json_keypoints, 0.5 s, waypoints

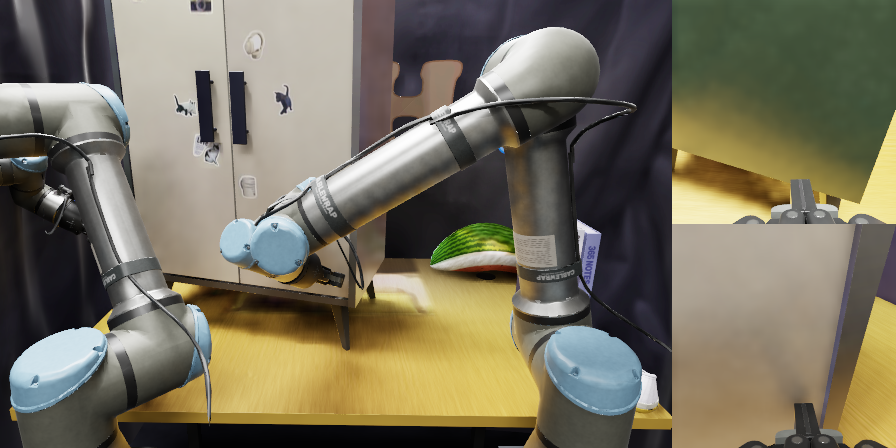R 371 -16 182, 69 -53 -50, -61 -80 0, 0. L 597 515 187, 4 -87 -50, -100 -5 0, 1. Camera -558 -3 582, 96 -1 -28, -1 -100 1
{"right": {"points": [288.6, 46.9, 241.6, 377.5, -8.5, 182.1, 365.3, -24.4, 182.2]}, "left": {"points": [592.6, 619.1, 246.8, 587.2, 514.8, 186.8, 607.7, 515.7, 186.8]}}

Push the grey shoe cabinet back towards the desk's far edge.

{"right": {"points": [291.0, 38.5, 245.2, 380.6, -14.7, 184.9, 368.7, -31.1, 184.9]}, "left": {"points": [592.6, 618.9, 246.8, 587.5, 514.6, 186.8, 607.5, 515.5, 186.9]}}
